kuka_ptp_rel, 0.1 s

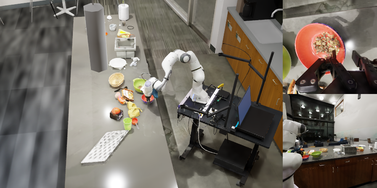R joints 30 27 28 -110 -34 122 44, 374 449 56, 15 -26 -95, -52 80 -30, 44. Camera -975 2813 2453, 40 -65 -64, -86 -52 0

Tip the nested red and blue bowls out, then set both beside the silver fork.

PTP_REL {A1 0.07, A2 0.18, A3 -0.13, A4 -0.02, A5 -0.19, A6 0.12, A7 0.18}
GRIP(39.9)
